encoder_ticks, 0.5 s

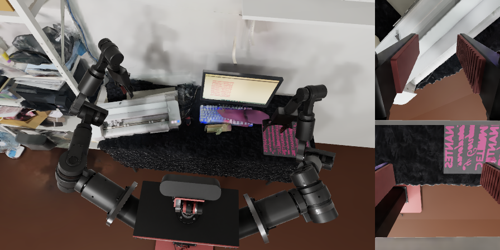R joints -69 61 126 -111 44 142 16, 446 -431 213, 2 1 -100, 0 -100 -1, 86. L joints 16 62 -73 -76 -58 128 -20, 541 379 321, 6 -2 -100, -47 -88 0, 41. Camera -160 6 1352, 46 3 -89, 9 -100 2
1262,2745,3478,781,2553,3666,2227,86,2235,2750,1218,1188,1393,3501,1825,41

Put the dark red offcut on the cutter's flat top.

1262,2745,3478,781,2553,3666,2227,86,2204,2919,1337,1296,1509,3416,1594,42
